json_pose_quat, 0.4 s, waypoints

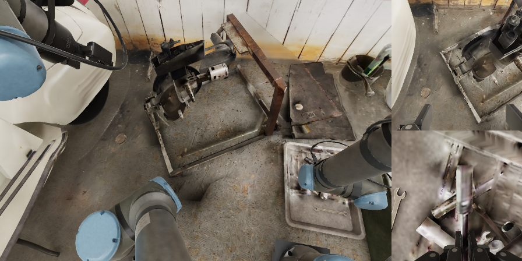R 348 -435 60, 0 -1 -100, 93 36 0, 10. L 372 346 603, 46 -1 -89, 3 -100 2, 88. Camera 33 4 944, 48 14 -87, 17 -98 -7
{"right": {"position": [0.348, -0.435, 0.060], "rotation": [0.001, 0.568, 0.823, -0.003], "gripper": 0.010}, "left": {"position": [0.372, 0.346, 0.603], "rotation": [0.008, 0.971, 0.017, 0.237], "gripper": 0.088}}

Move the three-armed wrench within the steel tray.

{"right": {"position": [0.314, -0.412, 0.097], "rotation": [-0.004, 0.749, 0.663, 0.011], "gripper": 0.000}}
